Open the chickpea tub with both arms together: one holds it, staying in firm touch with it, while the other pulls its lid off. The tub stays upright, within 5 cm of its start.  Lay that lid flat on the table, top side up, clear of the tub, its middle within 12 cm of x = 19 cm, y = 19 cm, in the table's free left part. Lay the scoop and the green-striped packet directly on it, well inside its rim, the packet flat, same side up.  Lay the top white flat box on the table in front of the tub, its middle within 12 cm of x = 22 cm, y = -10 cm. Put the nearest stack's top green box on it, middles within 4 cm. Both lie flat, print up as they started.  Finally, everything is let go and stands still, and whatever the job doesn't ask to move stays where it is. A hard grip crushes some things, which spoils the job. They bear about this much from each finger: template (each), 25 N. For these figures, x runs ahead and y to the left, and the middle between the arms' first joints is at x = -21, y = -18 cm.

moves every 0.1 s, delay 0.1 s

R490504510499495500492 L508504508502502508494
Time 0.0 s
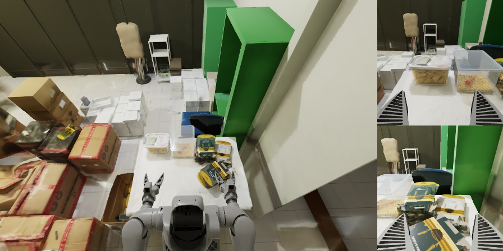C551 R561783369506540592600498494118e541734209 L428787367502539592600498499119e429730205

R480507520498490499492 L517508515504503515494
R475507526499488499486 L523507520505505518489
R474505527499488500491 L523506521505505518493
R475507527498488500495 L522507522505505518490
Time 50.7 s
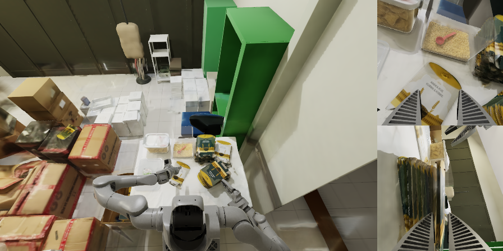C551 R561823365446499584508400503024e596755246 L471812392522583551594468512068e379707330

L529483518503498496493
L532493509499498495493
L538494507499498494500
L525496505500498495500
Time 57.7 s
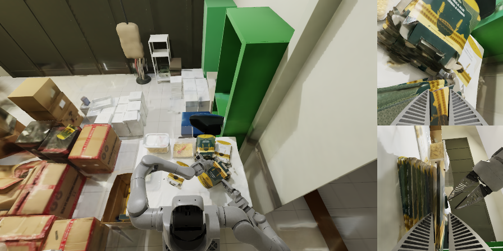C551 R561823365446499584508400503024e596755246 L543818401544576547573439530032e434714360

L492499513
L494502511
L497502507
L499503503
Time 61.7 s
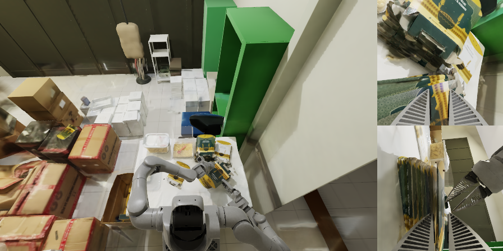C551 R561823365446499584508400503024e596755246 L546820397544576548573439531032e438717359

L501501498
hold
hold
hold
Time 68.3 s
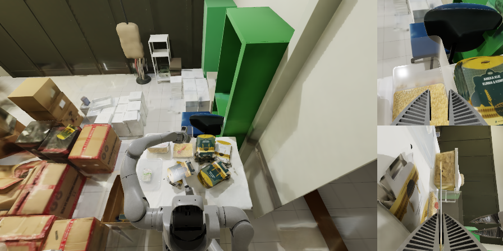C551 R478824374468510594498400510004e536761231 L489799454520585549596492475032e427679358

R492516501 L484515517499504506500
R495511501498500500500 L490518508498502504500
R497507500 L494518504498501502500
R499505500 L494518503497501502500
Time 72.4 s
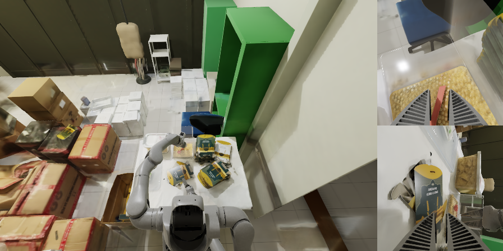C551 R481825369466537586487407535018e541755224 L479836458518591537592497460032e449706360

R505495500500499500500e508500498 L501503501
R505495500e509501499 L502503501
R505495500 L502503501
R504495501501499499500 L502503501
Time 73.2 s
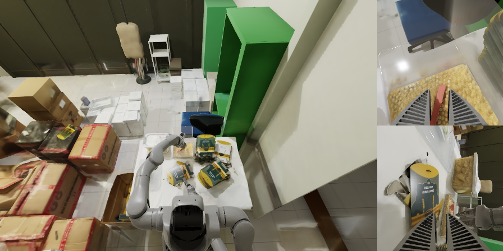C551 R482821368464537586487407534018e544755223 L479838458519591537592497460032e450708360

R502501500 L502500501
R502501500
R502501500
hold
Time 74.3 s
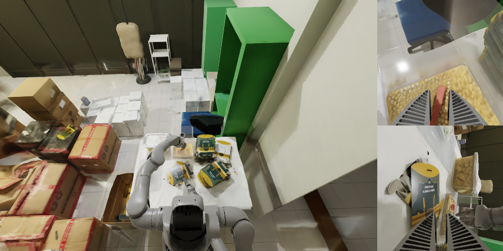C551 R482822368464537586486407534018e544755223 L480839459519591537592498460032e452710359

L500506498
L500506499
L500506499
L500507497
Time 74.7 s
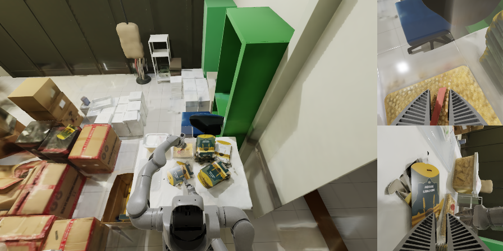C551 R482822368464537586486407534018e544755223 L480841460519591538592498460032e454712358

L499507497
L499507497
L500508497
L500500500500500500500
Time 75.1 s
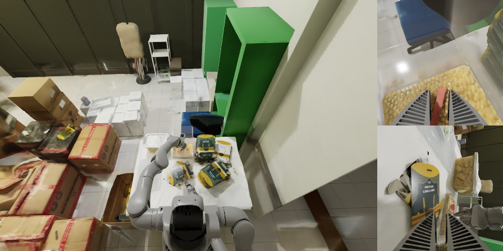C551 R482822368464537586486407534018e544755223 L480842460519590538592498460032e457715357

L500500500
L500500499
L499499499
L499500497
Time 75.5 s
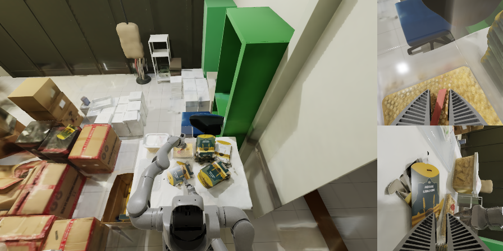C551 R482822368464537586486407534018e544755223 L481842461519590539592498460032e458716357

L499501497
Le493495503
Le494496502
L496503497
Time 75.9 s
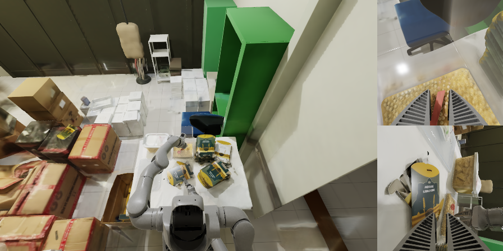C551 R482822368464537586486407534019e544755223 L481841461519590539591498459032e457715357

L498501498
hold
hold
L501498501500500500468
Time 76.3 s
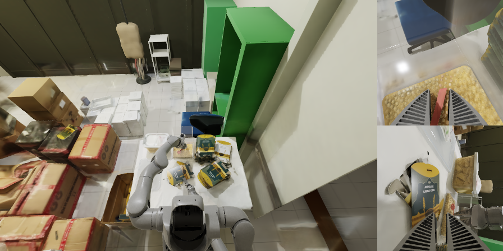C551 R482822368464537586486407534019e544755223 L480842460519591538592498460032e456715358

L501498501500500500468
L500499500500500500485e494497502
L501500500500500500488e492496503
L497502499500500500488
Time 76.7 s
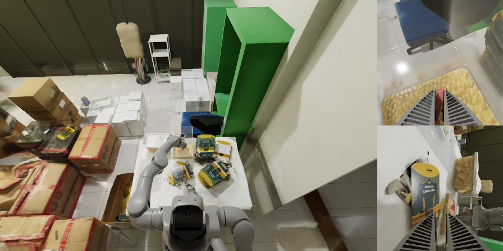C551 R482822368464537586486407534019e544755223 L481842460519591538592497460013e455714358

L499500500500500500488
L500488502e487486505
L501479502
L502457505502500499490
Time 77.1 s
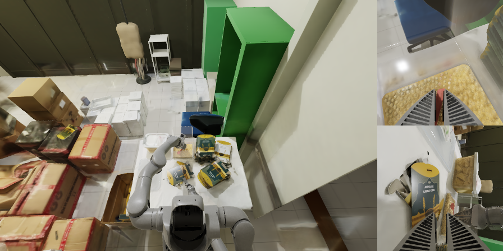C551 R482822368464537586486407534019e544755223 L480842458518591537592498460013e450712359

L503438509504500498490
L503427513505501497490
L504424514506501497490
L504424513506501498490
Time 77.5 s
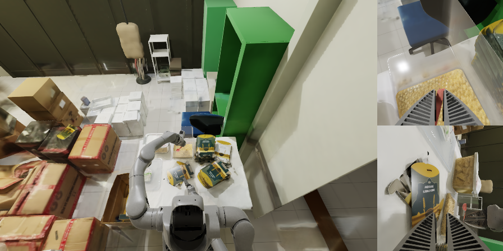C551 R482822368464537586486407534019e544755223 L479821457519591538592497460013e434696361

L505424513506501498490
L506446513505501498490
L506469513504501499490
L506483511503501499490
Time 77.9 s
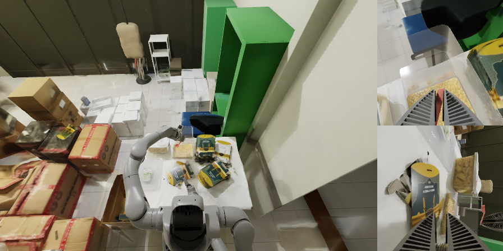C551 R482822368464537586486407534019e544755223 L479806457520590540592497460013e427687360

L507484511503501499490
L508484510504501499490
L508484510504501499490
L502490509
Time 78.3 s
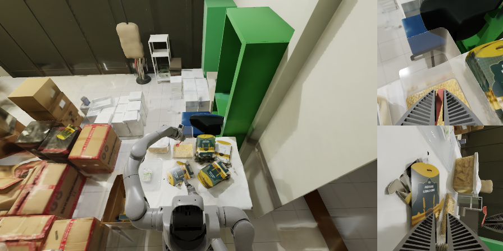C551 R482822368464537586486407534019e544755223 L480804458521589540591497459013e427686360

L501493506
L501496503
L501498502
L501499501
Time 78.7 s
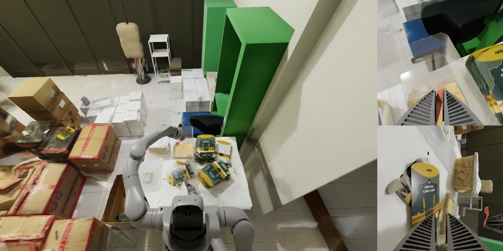C551 R482822368464537586486407534019e544755223 L480802460521588542591498459013e427686360

hold
hold
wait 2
L488500491500498500490
L476500482501495500490
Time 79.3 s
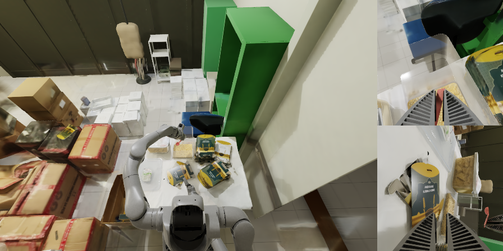C551 R482822368464537586486407534019e544755223 L479802459521588543591498459013e425686359

L471499477501493499490
L481497485501495498490
L481497485501495498490
L475498481501494499490
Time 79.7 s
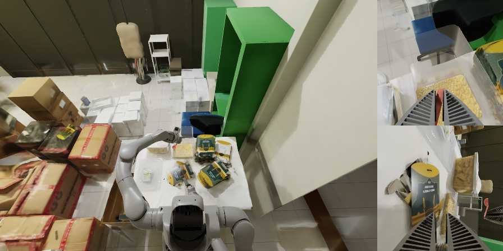C551 R482822368464537586486407534019e544755223 L470803452518587546594499466013e411686355

L470499477501493499490
L479500484500495499490e473506487
L480500483500495499490e474508485
L474504477500494499490
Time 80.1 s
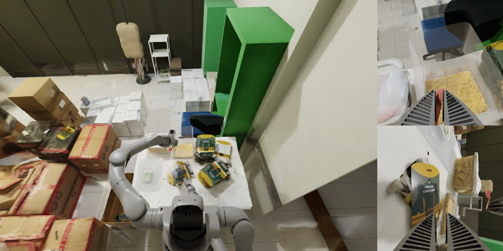C551 R482822368464537586486407534019e544755223 L462801446515586549596499473013e400686349

L469504474501493499490
L478501484501495500490
L478503483500496500490
L474503480501494500490
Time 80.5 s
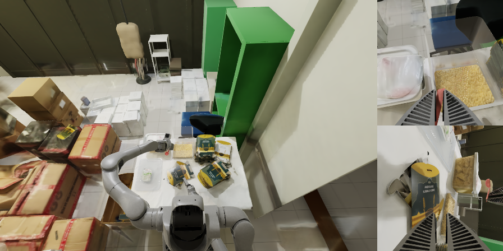C551 R482822368464537586486407534019e544755223 L452802437512585551598498481013e389688341

L468503476501493500490
L480503484500495499490
L479508484500494499490
L475512480499493500490
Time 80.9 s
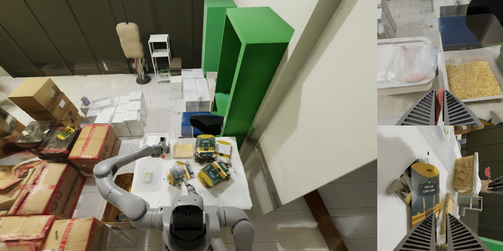C551 R482822368464537586486407534019e544755223 L443802431508584553599498488013e383690335

L471516475499492500490
L481510485499494500490
L483516485498494499490
L480521483498492499490
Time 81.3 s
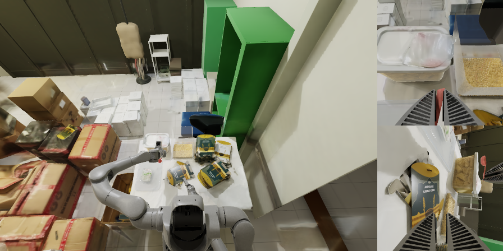C551 R482822368464537586486407534019e544755223 L434806424503584553600498497013e378692329

L475527478497490500490e496506494
L485518485498494500490e499500498
L487513491499494499490
L483518490498492499490
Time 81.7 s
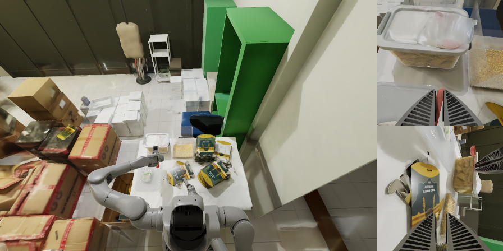C551 R482822368464537586486407534019e544755223 L427815417498586551600498508013e377694328

L479528483496491500490
L486521486497494500490
L486522485497493499490
L483527484497492499490
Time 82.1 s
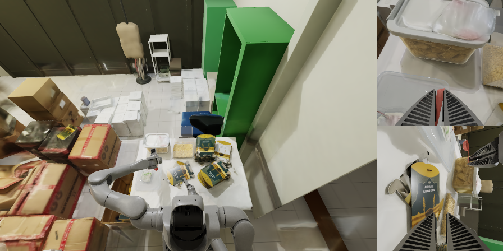C551 R482822368464537586486407534019e544755223 L421822413494587549598497517013e377697327

L481530482496492500490e503506504
L486527485497495500490e504504506
L494518495
L497511499500498500490
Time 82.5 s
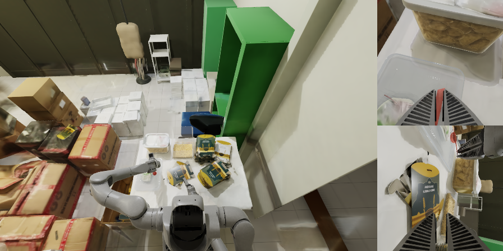C551 R482822368464537586486407534019e544755223 L415833407490589545597497526013e377700328

L497512497
L498514495
L498513495
L499508497
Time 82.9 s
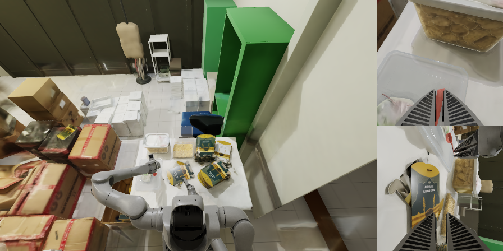C551 R482822368464537586486407534019e544755223 L414836406489589545596498527013e378701330

L499507498e505496507
L499508498e505495508
L501502504
L500503502
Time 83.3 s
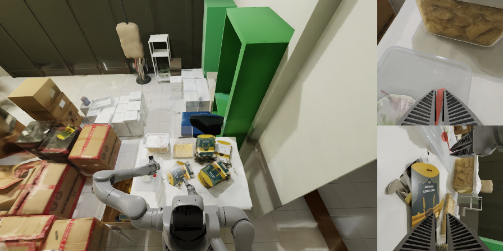C551 R482822368464537586486407534019e544755223 L413839405489589545596498527013e379701331

L499506497
L499507496
L500506497
L500504498e503497504
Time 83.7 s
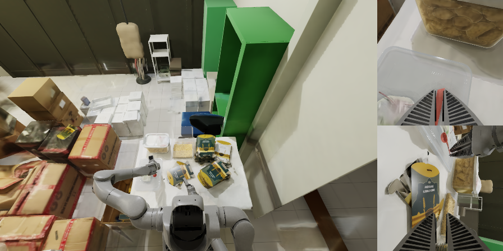C551 R482822368464537586486407534019e544755223 L413840406489589545596498527012e380702332

L500503498e502496503
hold
hold
hold
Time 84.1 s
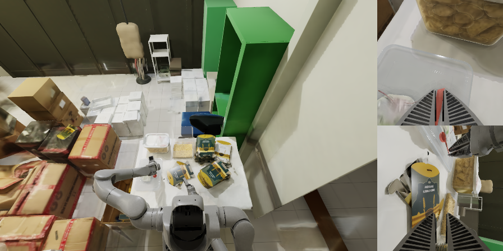C551 R482822368464537586486407534019e544755223 L413841405489589545596498527012e381701333

hold
hold
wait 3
L500500499500500500516
L500500499500500500517
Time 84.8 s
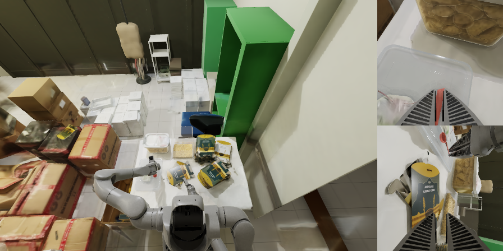C551 R482822368464537586486407534019e544755223 L413841405489589545596498527013e381701333

L500500500500500500515
hold
hold
hold
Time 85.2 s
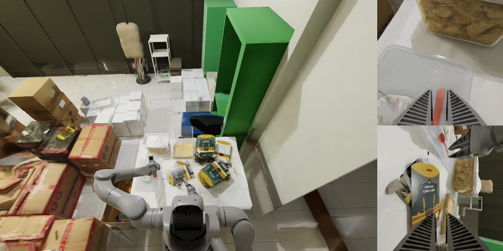C551 R482822368464537586486407534019e544755223 L413841405489589545596498527027e380701333

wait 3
L500482501501500500500
L500465502503500500500
L499455504504501500500
L498454504504501500500
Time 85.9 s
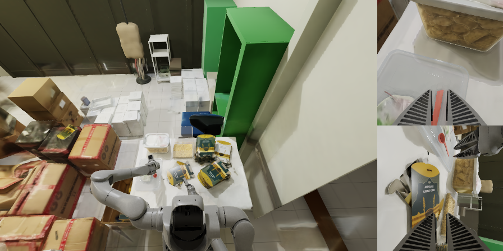C551 R482822368464537586486407534019e544755223 L414833405490588546596497527027e378698329

L498471504503500500500
L499489503
L499498501
L499499501
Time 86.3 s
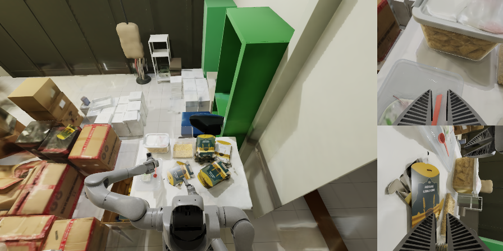C551 R482822368464537586486407534019e544755223 L414824406490587549596496527027e375694324

L499499501
L499499501
hold
hold
hold
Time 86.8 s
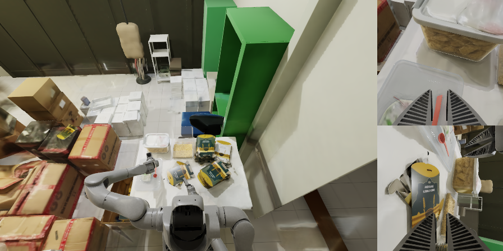C551 R482822368464537586486407534019e544755223 L413824406490587549596496527027e375694324

hold
hold
hold
hold
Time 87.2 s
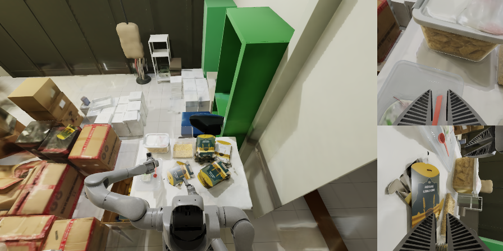C551 R482822368464537586486407534019e544755223 L413824406490587549596496527027e375694324

hold
hold
hold
hold
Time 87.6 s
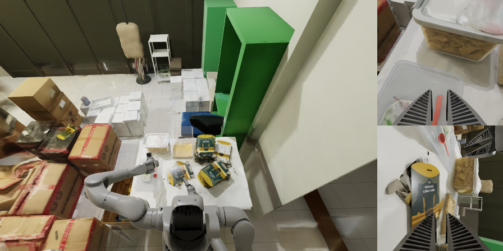C551 R482822368464537586486407534019e544755223 L413824406490587549596496527027e375694324

hold
hold
hold
hold
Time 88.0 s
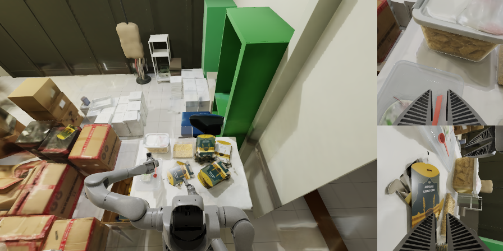C551 R482822368464537586486407534019e544755223 L413824406490587549596496527027e375694324

done
